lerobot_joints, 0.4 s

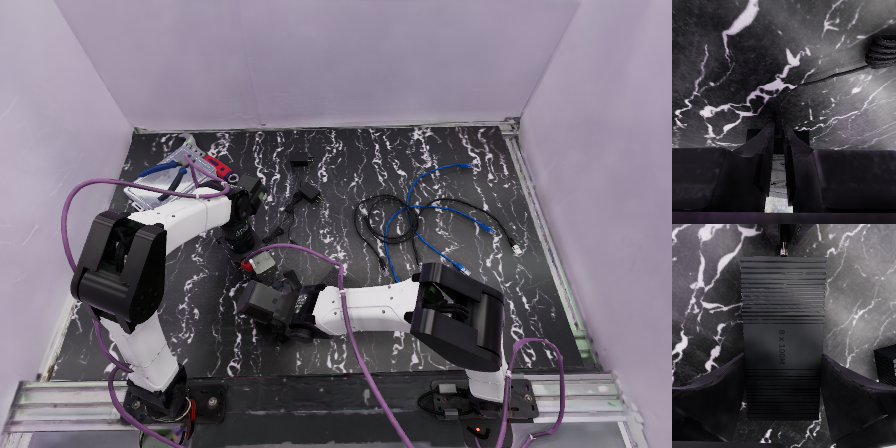R joints 73 112 70 -17 23 32, 178 104 22, 52 34 -78, 56 -83 1, 65. L joints -21 107 70 -55 -1 -57, 271 166 21, -3 2 -100, 57 -82 -3, 7. Camera -117 -14 843, 53 -1 -84, -2 -100 0
{"right_j1.pos": 72.7, "right_j2.pos": 111.7, "right_j3.pos": 70.4, "right_j4.pos": -16.6, "right_j5.pos": 23.4, "right_j6.pos": 31.9, "right_grip.pos": 76, "left_j1.pos": -21.4, "left_j2.pos": 106.8, "left_j3.pos": 70.2, "left_j4.pos": -55.1, "left_j5.pos": -0.8, "left_j6.pos": -56.8, "left_grip.pos": 8}

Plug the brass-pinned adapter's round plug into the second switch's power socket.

{"right_j1.pos": 72.6, "right_j2.pos": 113.2, "right_j3.pos": 69.6, "right_j4.pos": -20.0, "right_j5.pos": 22.1, "right_j6.pos": 32.1, "right_grip.pos": 46, "left_j1.pos": -22.0, "left_j2.pos": 105.8, "left_j3.pos": 69.6, "left_j4.pos": -54.4, "left_j5.pos": -1.0, "left_j6.pos": -57.4, "left_grip.pos": 0}
